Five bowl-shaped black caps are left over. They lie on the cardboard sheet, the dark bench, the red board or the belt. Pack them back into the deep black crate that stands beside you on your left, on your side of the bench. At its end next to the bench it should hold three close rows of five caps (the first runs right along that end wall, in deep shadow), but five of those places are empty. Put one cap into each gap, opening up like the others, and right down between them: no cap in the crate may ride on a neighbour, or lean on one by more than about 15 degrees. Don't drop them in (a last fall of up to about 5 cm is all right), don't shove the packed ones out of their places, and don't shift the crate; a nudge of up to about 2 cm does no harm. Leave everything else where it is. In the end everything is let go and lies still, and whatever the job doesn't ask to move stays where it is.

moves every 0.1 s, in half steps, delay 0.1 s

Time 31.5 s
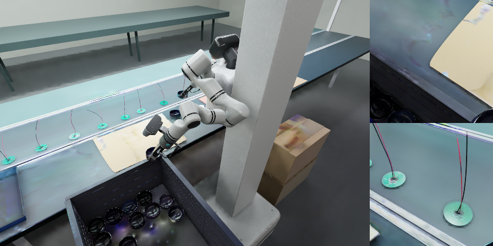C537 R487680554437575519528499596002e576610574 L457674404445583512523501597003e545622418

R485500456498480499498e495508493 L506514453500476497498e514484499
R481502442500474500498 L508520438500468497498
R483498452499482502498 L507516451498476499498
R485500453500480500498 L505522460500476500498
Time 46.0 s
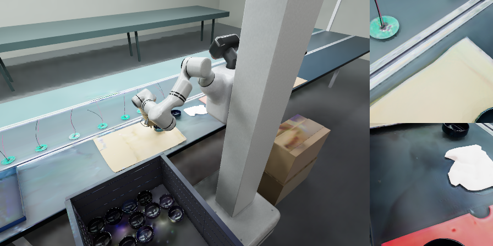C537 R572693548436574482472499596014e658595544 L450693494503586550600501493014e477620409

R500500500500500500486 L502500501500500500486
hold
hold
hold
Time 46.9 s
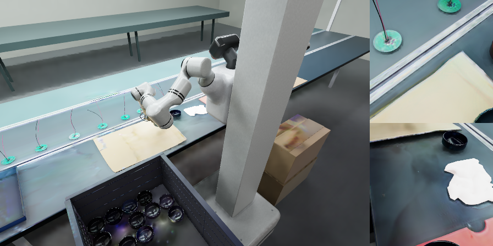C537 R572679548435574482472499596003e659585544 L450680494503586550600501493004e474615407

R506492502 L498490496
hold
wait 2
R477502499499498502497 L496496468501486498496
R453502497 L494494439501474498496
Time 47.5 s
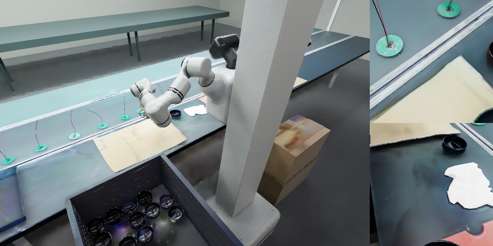C537 R571679548436574481473501596003e658583546 L450679492501586551600501496004e476612405

R447500497502494504497 L495498438500474500496
R447498497502492507497 L495498441502474501496
R443500496500494506497 L492496433503470500496
R449500496502496504498 L495498438501474498497
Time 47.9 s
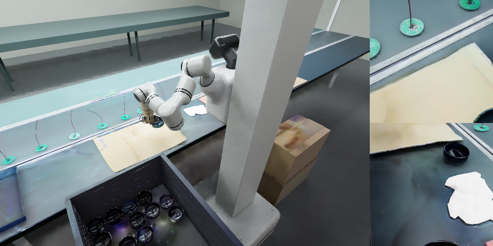C537 R560680547435573479470501595003e654587554 L448678478491586551599501516004e489609398

R447498494502494504498 L497496439501474498496
R441500492499494504497 L495494435502472501496
R447498494502494504498e470524535 L497496442502474501496
R448498493502494504497e465520535 L497496442503474500496
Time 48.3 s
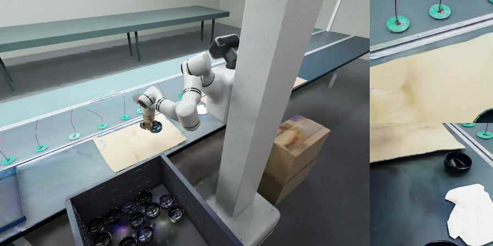C537 R549680545434571476468501595003e646590564 L448677465481585548594501535004e505606393

R441498486502494504497 L495492435503470500496
R447498491502496504498 L497496442500474500496
R445494490505492507497 L497496442500474500496
R442498485 L495492435502470501497e563498509
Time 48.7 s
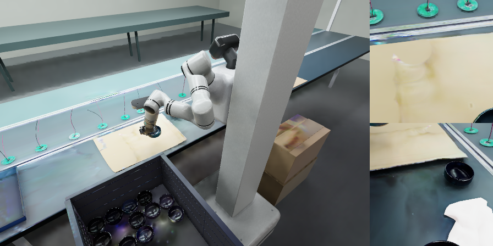C537 R540680544433570475467501594003e639594570 L447676454473585545586501550004e515604393

R451496487503494503498 L497494445500474500496e551502512
R450498481503492503498 L501496446500474500496
R442500479e466568500 L499494436502470501496
R450496481e473556498 L500494448502476501496
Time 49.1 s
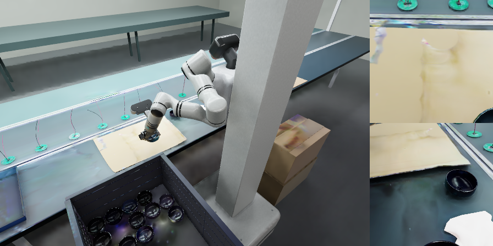C537 R529680541434570475464500593003e632602573 L447675442464585539575501566004e525603395

R453498478 L499494446500474500496
R443500478 L498492435500468500496
R452496480 L497496448500476500496
R452496480502498501498 L499496449500474500496
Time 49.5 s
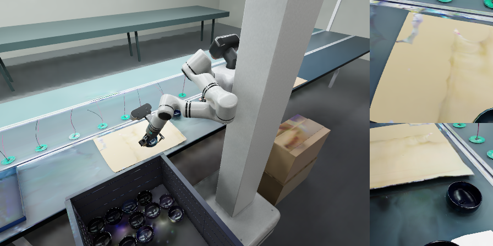C537 R520680537433570474464500593003e623612573 L447674431458585532562501579004e533601397

R442498479 L498492435502468501496
R453494478 L499496446499476502496
R453496475500496500498 L499496449500474500496
R441500476 L499496436500468500496
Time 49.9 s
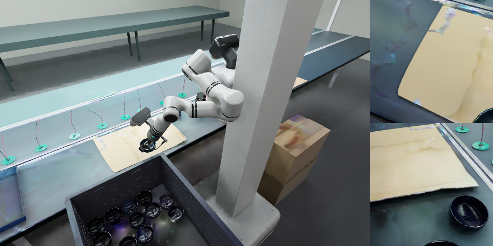C537 R511681534435571475464500593003e614618573 L446672421453585524546500589004e537600399

R453494478502498501498 L499498446499476502497
R455496475e448528487 L499498449499476502497
R442498472501500498498 L498498435500468500496
R454494474 L499498449499478502496
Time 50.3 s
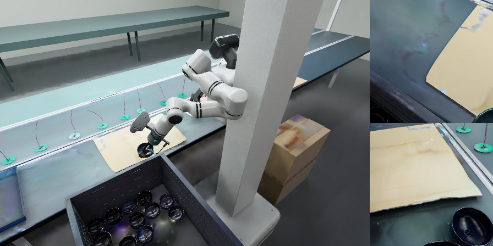C537 R499680529435572475464500593003e600623571 L446672407449585513525500597004e540600401

R455494472500498500498 L499500452499476502496e508512509
R444500473501502496498 L499504436500466500497
R457494474 L499504452499478502496
R457494471 L495506456499480502496
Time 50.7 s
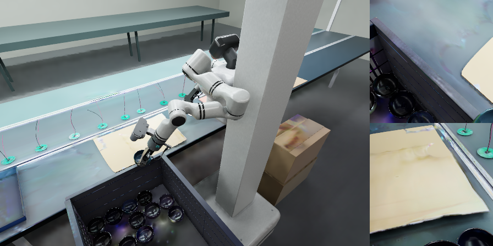C537 R491680524436573476464500593003e589625569 L446673398447585504509501600004e541601402

R445500472501502498498 L495510441500468500496
R457496474e451508477 L497506458498478499497
R458496469501498498498 L494510461499480502497
R446500467501502496498 L491518445499470502496
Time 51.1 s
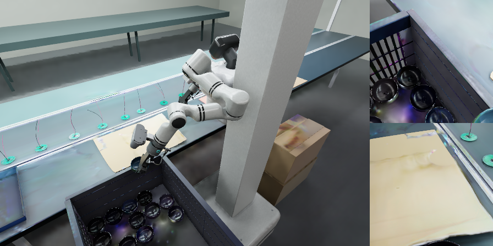C537 R480680520438575478466500594003e578625564 L446675387448585493487501599004e540603402

R459496468 L495516459500478500496
R462498468501498498498 L490522468500480500497
R448500466501502496498e433472474 L488532453500468500497
R462496465e446468486 L492524469500480500497
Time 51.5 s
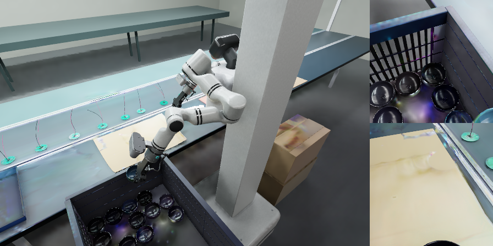C537 R472680515439576479468500595003e568623559 L444679378450585483469501595004e537606402

R466496463503500497498 L489528472500480500496
R453502463502504494498 L487542460501468498496
R464496462 L490532475500480497497
R470500456501500496498e451462468 L487534478500482500497
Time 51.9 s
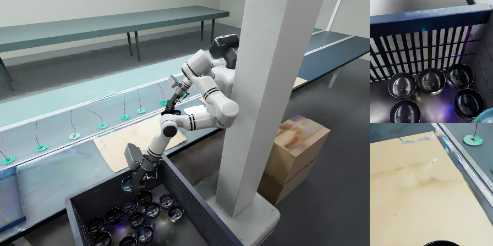C537 R465680508441578480469500595003e556617553 L442685372454585476454501589004e532612402

R457504455504504493498e435450453 L484548463500470500496
R468498460 L487536476501480498497
R479516463501500496498 L482536482501480498497
R475536468500504494498 L481548463500468500496e449544514
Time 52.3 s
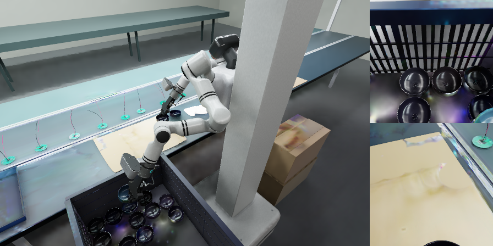C537 R458682503443581484472499596003e548611546 L440693365460586468438500578004e525618402

R483526467e467460464 L483536480500480500497
R491530482e478470479 L485540484501480498496
R494548500 L482550466501470498496
R499536502 L481536479500480500496
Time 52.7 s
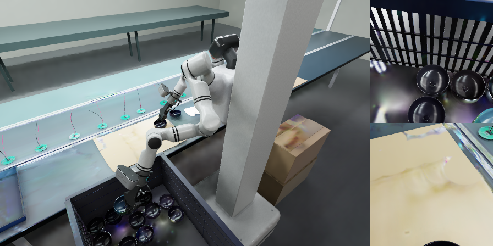C537 R456691499444582484473500596003e543606540 L438703358469587461423501564004e516624404

R501510493 L476534482499482502497
Re492484494 L479550466500472500496
Re491480492 L478540479500480500496
R496496499 L480538493500492503497
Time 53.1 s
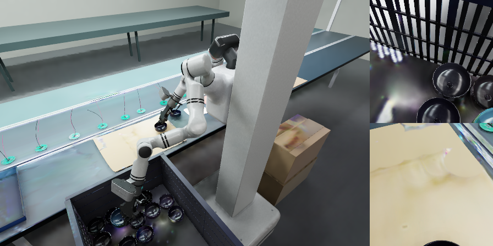C537 R456693499445582484472500596003e542605539 L435711353475586456414501551004e505628407

L488550495502494501496
L494552498
L489540501500498500497
Re494484492 L493522499
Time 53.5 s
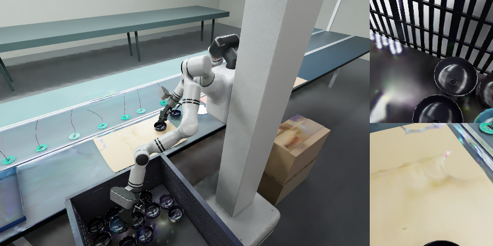C537 R456692499444581484472500596003e542603538 L434721352477587456412501548004e499630409

Re492482494 L493518502
R497496500 L494518500
L497520503
L496516502
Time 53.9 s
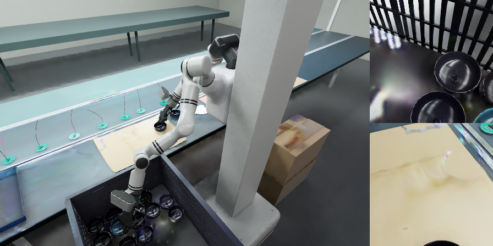C537 R456692498444581484472500596003e541602538 L434724352477587456412501548004e496631411

L496514502
L496512502
L496510502
L496512502
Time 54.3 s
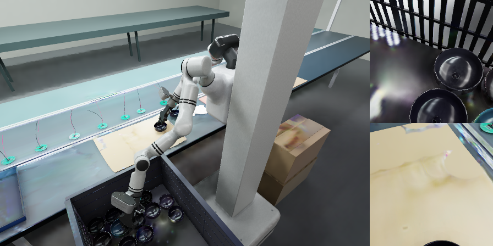C537 R456693499444581484472500596003e541602538 L434727352477587456412501548004e494631412

L496512502
L495506503
L496500502
hold
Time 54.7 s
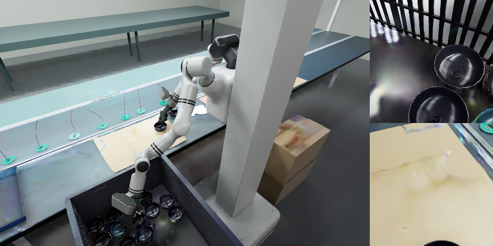C537 R456693498444581484472500596003e541601538 L434728352477587456412501548004e493631412

hold
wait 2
R500500500501500498514 L499500502499500502514
R500500500501500498511 L499500502499500502509
R500500500500502500508 L504502501500500500506
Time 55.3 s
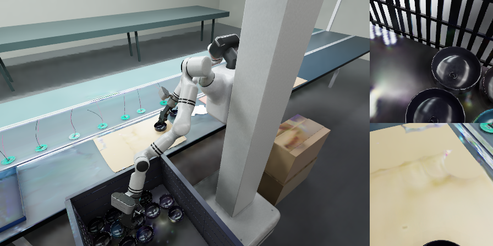C537 R456692499445582484472500596012e541601538 L433728352476586456412500548013e493631412

L504502498
hold
hold
R499468502 L499468502
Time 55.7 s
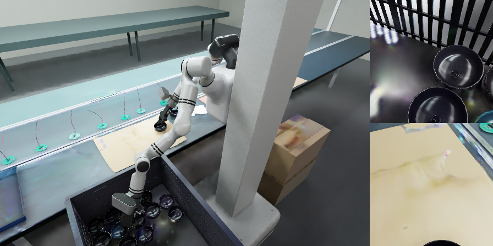C537 R456692499445582484473500596012e541600539 L434728352476586456412501548013e495631411

R500436500 L499436502
R509446529500504503500 L512436513500516497500
R526480556500506503500 L527450533500530497500
R535496570502508501500 L532460546503534497500
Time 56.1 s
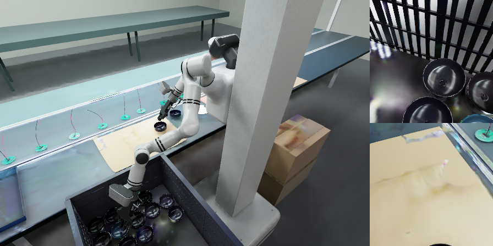C537 R459685503444582485474500597012e542594545 L433715357470586459419500559013e504629408

R535492567500510503500 L533460544503536497500
R538492566502508501500 L529456543501536498500
R538494566502508501500e543514563 L529456543501534498500
R539492565502512501500e549522560 L528456545501534498500
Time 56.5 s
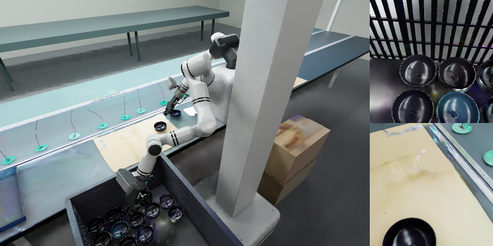C537 R467683515443581488479500598012e549593557 L437706367461587469439501579013e519624405

R542492565500512500500 L525456545501536498500
R542488562500510500500 L526456543501536498500
R541486563500512500500 L522454542501536498500
R543486560500512500500e552508544 L519452542500536497500
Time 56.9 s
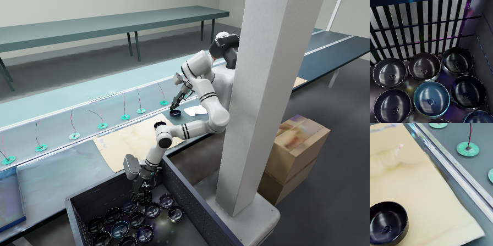C537 R476681526442581492487500599012e558594567 L442697378455588482464500593013e529617403

R546486560501512498500e556510542 L519454545500536497500e531464495
R547486559501514498500 L521456547501536498500e529466496
R544482559500512500500 L519456545501536498500
R543480558500512500500 L519456545498536499500
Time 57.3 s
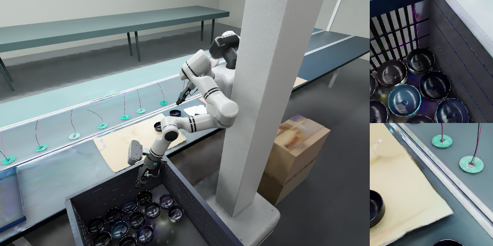C537 R486679537443582497494500600012e568594575 L445688389453588495491501600013e535609401

R544480559501514498500 L517458548500536500500
R547478556501512498500 L515462550501536498500
R546478557500512500500e560490525 L514462549500536497500
R546480557498514499500e561492521 L513466553498538499500
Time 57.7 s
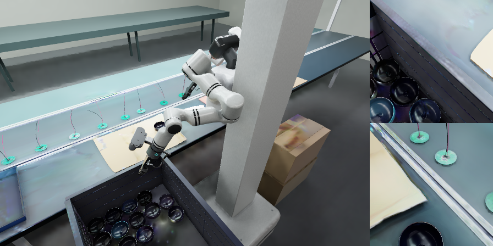C537 R495674548443582501502500600012e579590580 L448680400455589508519501598013e537602400

R550482556500514497500 L513472556498538499500
R548478554500514497500 L512478557501536498500
R548478554500514497500 L509482560500538500500
R548478554501512498500 L508488562498538499500
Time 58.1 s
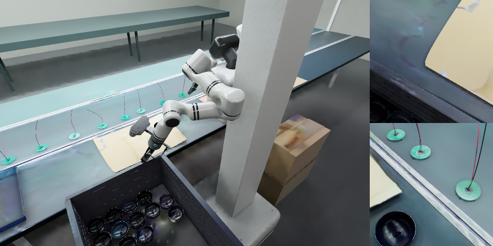C537 R506671558446584506511500599012e591586583 L451676412459589520546501589013e536598398

R548478554501512498500e564480505 L505492565498538499500
R548478554498512499500e564480502 L504496569500540500500
R551480554498514499500 L506500570501540498500
R551478554500514497500 L504504572500538497500
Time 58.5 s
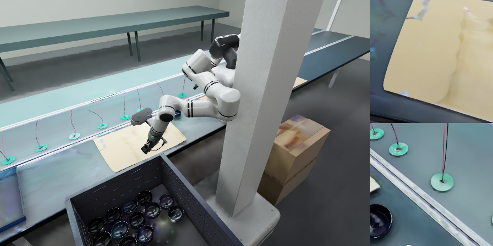C537 R516667569448585510519500598012e603580584 L452675426467589530568501573013e531598396

R548476551500514497500 L503506574498540499500e455518488
R548476551500514500500 L504508572498540499500e451522490
R551476551500512500500e560474485 L503508571500540500500
R552478553500514497500 L502508572500542500500
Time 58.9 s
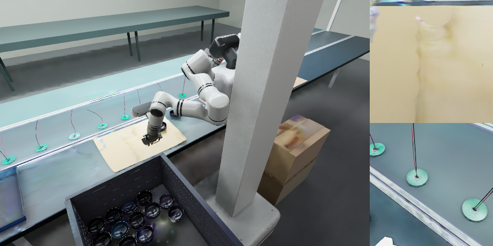C537 R525662578449585514526500597012e614573582 L453676441477590538586501551013e521601394

R554480551500516497500 L502508572500540500500
R551476551500514500500 L502510572499540502500
R551476551500514500500 L502510572497540500500
R548478549498514499500 L501508567497538500500
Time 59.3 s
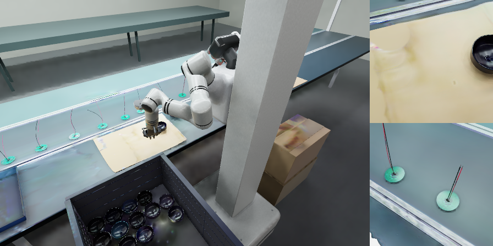C537 R536658588452586518535500594012e623567577 L454679455489590542597500526013e508604393

R542482541498512499500 L499506557499532502500
R534484531500512500500 L499506544500526500500
R518490518500506500500 L498504524500514500500
R505496507e507506498 L499504520499512502500
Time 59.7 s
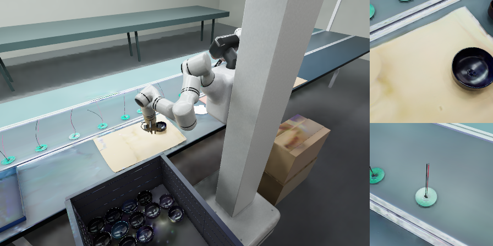C537 R543655594454587520540500592012e628563574 L454680465496590543600501508013e496607394

Re504510501 L500504521499512502500
L499502523500512500500
L500502516500510500500
L500502513500508500500
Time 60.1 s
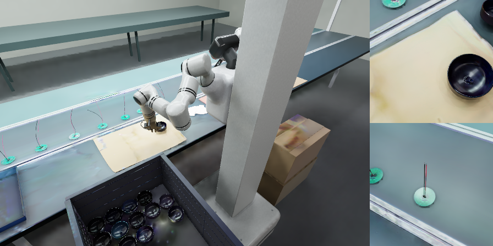C537 R542655595454586520540500592012e629564573 L454680469499590543600501500013e492608396

L501504511500508500500
L499502510500508500500
L499502510497506500500
L500502513499506502500
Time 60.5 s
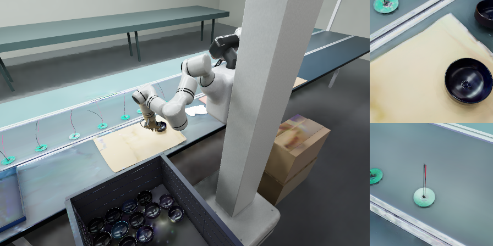C537 R542655595454586520540500591012e629564573 L455681471501590543600501496013e489609397

L499502507
L500500503
hold
hold
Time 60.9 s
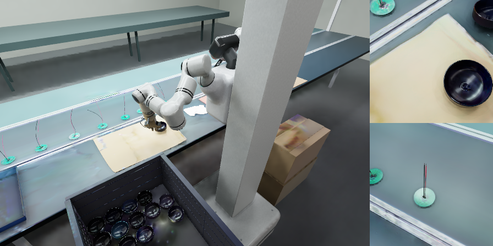C537 R542655595454586520540500592012e629564573 L455681472501591542600501494013e486609398

hold
L494502532501502498513
L488502561501502498513
L484500571502502501508
L485510566
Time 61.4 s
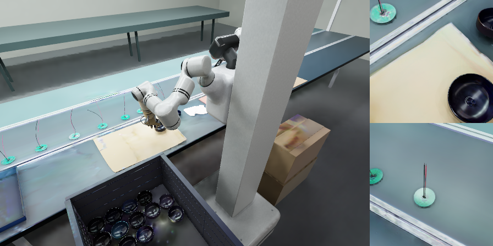C537 R542655595454586520540500591012e629564573 L453682481502590543600500494025e480612403

L488518561
L491516553
L492512543
L495506525
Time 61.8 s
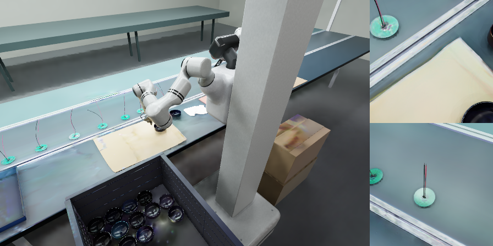C537 R542655595454586520540500591012e629564573 L451685492502590543600501493025e474617409

L498512509
L499522502
L500522500
L500516500
